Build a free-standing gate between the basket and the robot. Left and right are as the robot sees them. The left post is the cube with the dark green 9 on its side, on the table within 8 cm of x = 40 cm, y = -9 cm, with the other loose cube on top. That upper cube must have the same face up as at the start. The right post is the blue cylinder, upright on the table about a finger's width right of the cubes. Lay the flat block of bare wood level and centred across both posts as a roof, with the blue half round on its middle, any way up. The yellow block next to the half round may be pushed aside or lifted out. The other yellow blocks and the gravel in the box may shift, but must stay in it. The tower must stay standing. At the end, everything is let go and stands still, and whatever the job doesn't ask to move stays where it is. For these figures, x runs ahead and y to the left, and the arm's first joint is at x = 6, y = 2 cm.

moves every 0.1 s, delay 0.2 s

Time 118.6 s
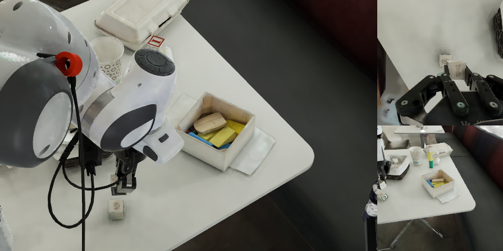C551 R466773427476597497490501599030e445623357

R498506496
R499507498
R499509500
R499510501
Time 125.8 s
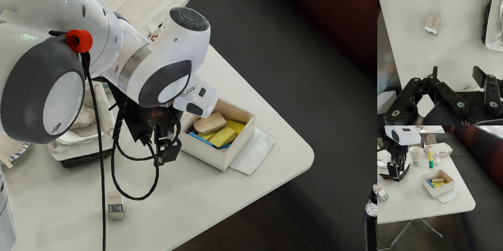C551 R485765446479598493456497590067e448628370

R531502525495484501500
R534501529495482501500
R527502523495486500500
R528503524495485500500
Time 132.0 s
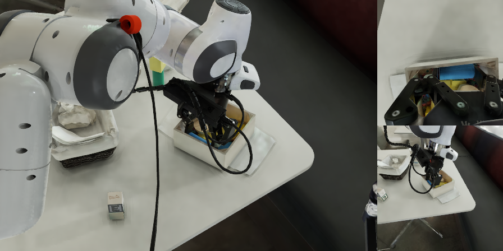C551 R507787465484597480422500563067e459654400

hold
hold
R499500498
R499500498
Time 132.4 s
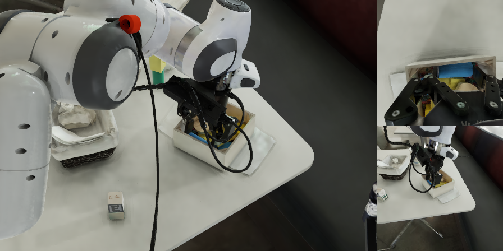C551 R507786466484597480422500563067e459654400

R499500498
R499500498
R500500498
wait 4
R501500500500500499460
R501500500500500499460
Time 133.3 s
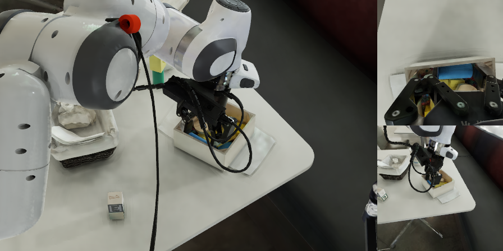C551 R507786465483597480422500563067e459654400

R501500500500500499460
R501500500500500500460
R501500500500500500460
R500500500500500500460
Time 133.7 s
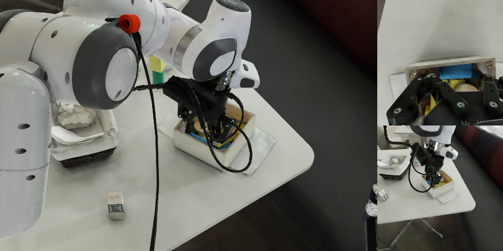C551 R507786465484597480422500563060e459653400

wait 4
R500489500
R500478499
R501458500
R503441500
R497444488499496499490
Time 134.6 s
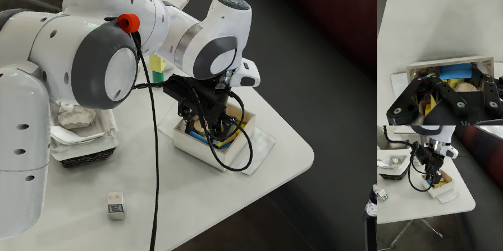C551 R507783465483597480422499563060e458651398

R491453475499494499490
R486470468499493499490
R480486458499492499490
R477496452499490499490
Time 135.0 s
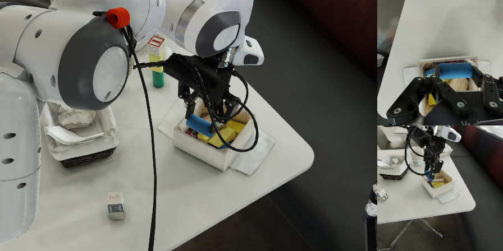C551 R507768463484597479419500559060e456644392

R477500451500489499490
R477505451502489499490
R478507452503489499490
R479509453503489498490
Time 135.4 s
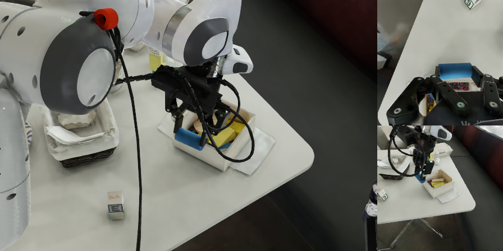C551 R500767450485596475414500552060e453637385

R479512455503488498490
R479514456503488498490
R480516459503488498490
R485521467504491498490
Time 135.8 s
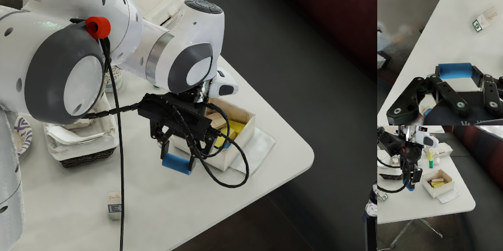C551 R494771437487596473409500542060e451632378

R489524476504493498490
R494523484503495498490
R498522492503497498490
R501520499503498498490
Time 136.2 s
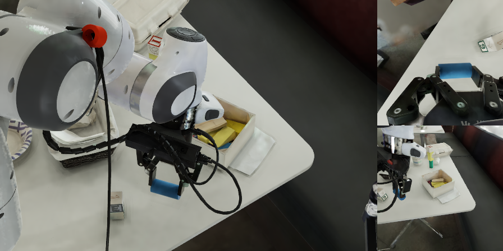C551 R489778427489596473407499536060e450630375

R503519503502498498490
R503519505502499498490
R503517506
R503516506
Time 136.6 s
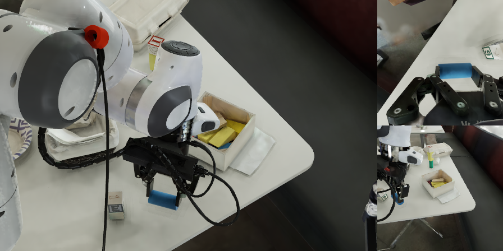C551 R489783425490596473406500534060e450631377

R502515506
R502515507
R502514507503500500490
R502511507503500500490
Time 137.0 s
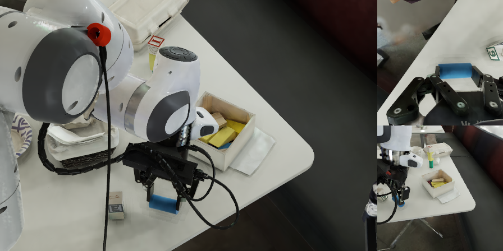C551 R489785425491596473406501534060e450632379

R503508507503500500490
R503506507503501500490
R503505508503501500490
R503505508503501500490
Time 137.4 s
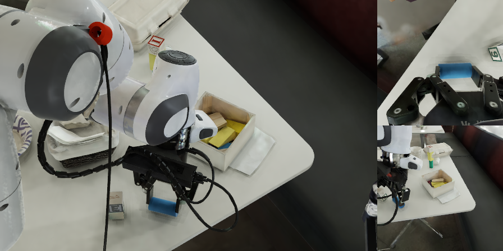C551 R489787425491596473406501533060e451633380

R503504506
R503503504
R502502502
R501501502
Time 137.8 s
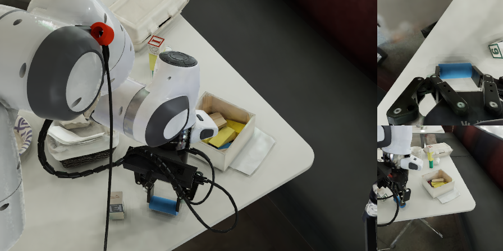C551 R489788426491596475406500534060e451634381

hold
hold
hold
hold
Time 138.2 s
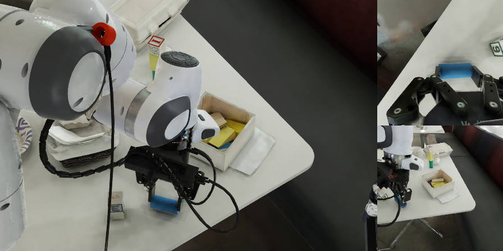C551 R490788427491597476406500534060e451634381

hold
R500500499500500500518
R500500499500500500518
R500500499500500500518
R500500500500500500511
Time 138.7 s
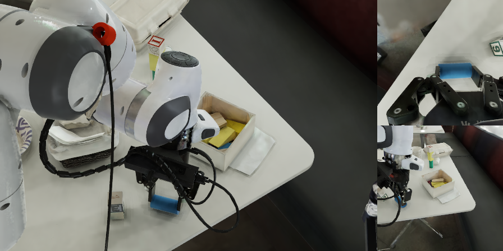C551 R490788427491597476406500534063e451634381

hold
hold
hold
hold
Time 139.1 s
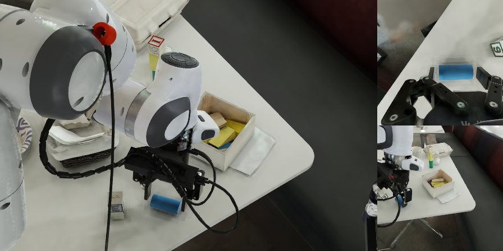C551 R490789427491597475406500534078e451634381

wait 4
R501481499500502500478
R502462498499503500478
R502463497496511502481
R501468494493518503491
R501480493491524503500
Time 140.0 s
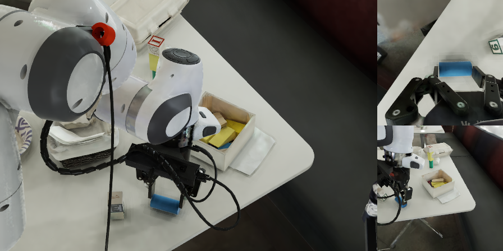C551 R490784428490597476407499536056e451633379

R500490494490526504500
R500495494490528505500
R502498495489528505500
R503500495489528506500
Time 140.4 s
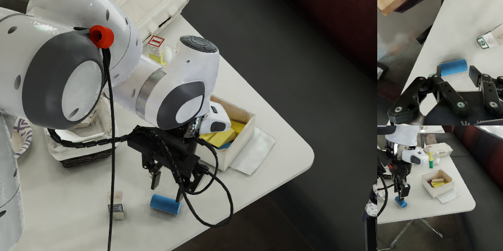C551 R490779427480595474418498557056e452632377

R504501496489528507500
R504501496490528507500
R504500497490528507500
R503500497491528508500
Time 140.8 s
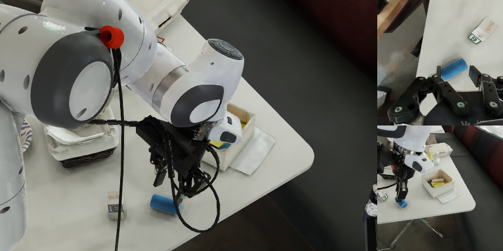C551 R491779427466591476436497577056e455634380

R502499497491527509500
R502499497492527509500
R502499497492527510500
R502499497492528510500
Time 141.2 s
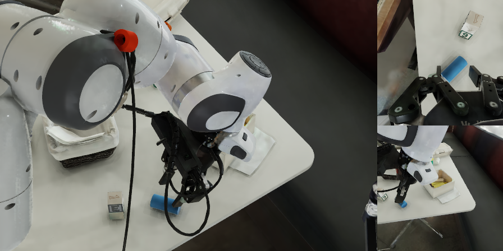C551 R492779427455587481456497590056e459636381

R502499497493528511500
R501499497494527511500
R501499497494527511500
R500498497495527511500
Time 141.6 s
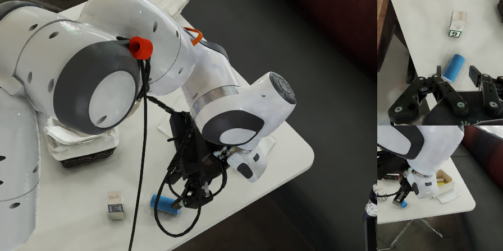C551 R493779427443582493482496598056e463638382

R500498497496527512500
R499497496497527512500
R498497495497527512500
R496497494497519510500
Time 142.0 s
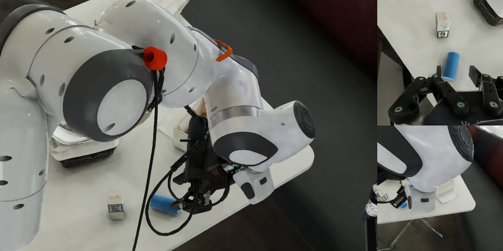C551 R495780428436576511512496599056e467639381

R493497495497512507500
R492497496496506505500
R491496498496503504500
R491496498496502504500
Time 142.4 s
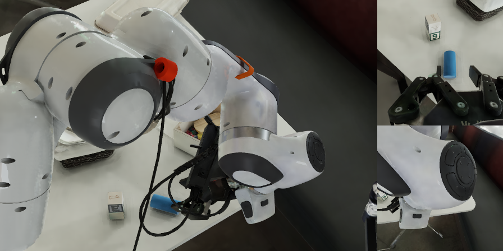C551 R496780427434572521527496596056e469640380

R491496498496502504500
R493497498497501503500
R496498498
R498499498
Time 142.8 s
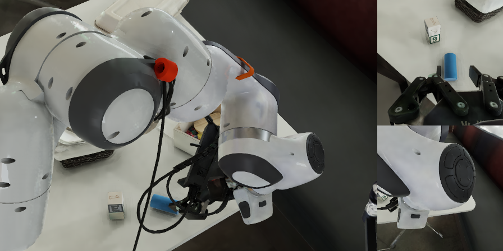C551 R494779427433571521529499596056e469640380

R499499497
R500500497
R501500497
R501500497
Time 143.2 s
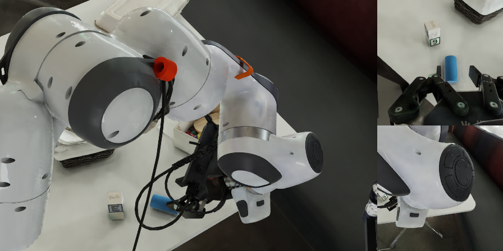C551 R493779427432570521529500596056e469640380

R500500498
hold
hold
hold
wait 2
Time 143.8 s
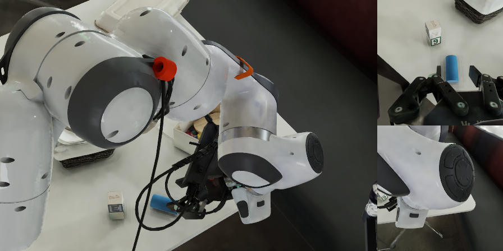C551 R493779426432570520529501596056e469640380

hold
R498508501500501500500
R495515502500502500500
R494520503
R495519505
R497520508502503498500
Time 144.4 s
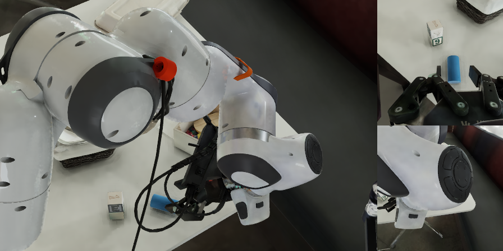C551 R492780425431570519529502596056e469640380

R499520509502503498500
R499519509503502498500
R500518508503502498500
R500518509503502497500
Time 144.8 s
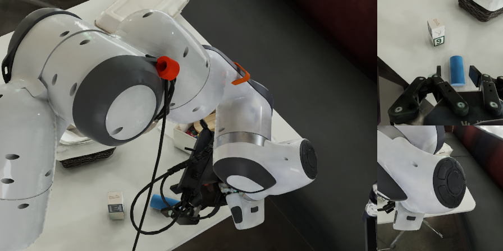C551 R490783425431570519530503595056e470641382

R500518509503502497500
R500518509502502497500
R501516508502502498500
R502513507503501498500
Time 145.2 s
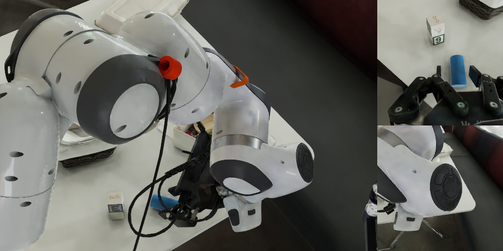C551 R489786426431570519530503595056e470643383

R503511507503501498500
R504509508503502497500
R504509508503502497500
R504508508503502497500
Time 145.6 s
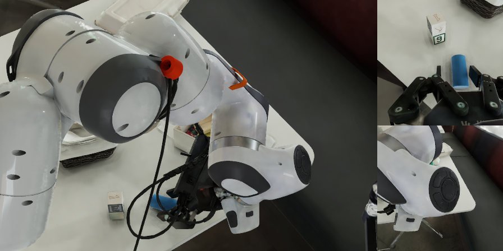C551 R489787426431570519530503595056e470644384

R502507506
R501506503
R501503501
hold
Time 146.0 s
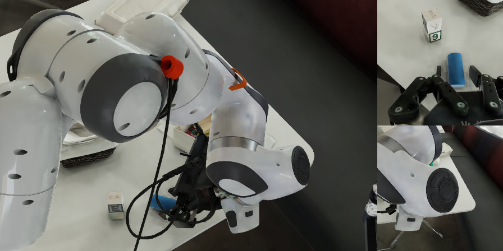C551 R489789428433571521531501595056e471644385

hold
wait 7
R499498501
R499498501500500501460
R500498501500500501460
